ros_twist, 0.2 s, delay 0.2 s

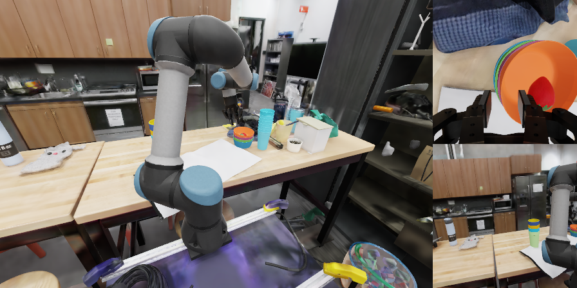R 480 -390 135, -22 -12 -97, -83 -50 25, 28. Camera -360 127 520, 79 -38 -48, -43 -90 0

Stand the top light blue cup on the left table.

twist: {linear: {x: -0.159, y: -0.135, z: 0.176}, angular: {x: 0.19, y: -0.22, z: 0.48}}
gripper: {position: 0.061}
